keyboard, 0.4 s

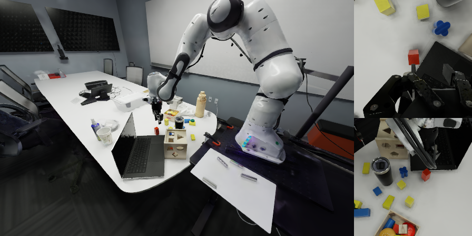R -133 484 703, 0 100 4, 55 3 -83, 54. Camera 628, 1 54 84, 100 -2 0

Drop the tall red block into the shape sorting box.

> a3 f22 w6 q1
